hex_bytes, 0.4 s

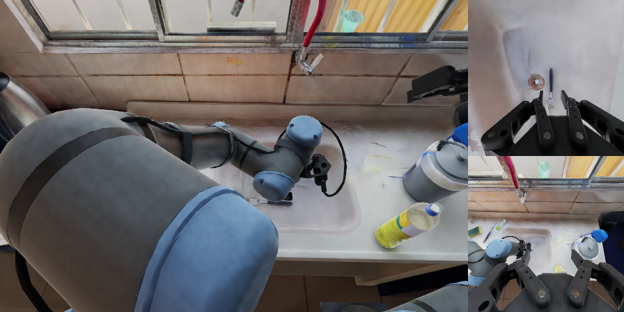R 353 325 326, -1 88 47, 100 1 2, 88. L 153 744 341, 0 100 0, -7 0 -100, 41. Camera 846, 0 85 53, 100 0 0

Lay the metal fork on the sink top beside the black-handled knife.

80080080080080080000080B8028B2800800800869
